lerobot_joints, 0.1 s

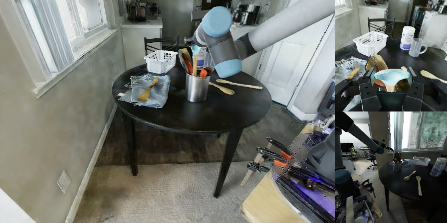R joints -169 -75 115 -186 -135 19, 605 81 327, 72 -57 -39, -59 -80 9, 55. Camera 93 678 486, 63 -53 -57, -63 -77 2
{"j1.pos": -168.7, "j2.pos": -75.3, "j3.pos": 115.3, "j4.pos": -186.4, "j5.pos": -134.7, "j6.pos": 19.3, "grip.pos": 65}

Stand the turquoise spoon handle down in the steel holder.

{"j1.pos": -169.2, "j2.pos": -73.5, "j3.pos": 116.5, "j4.pos": -189.5, "j5.pos": -134.5, "j6.pos": 18.9, "grip.pos": 18}
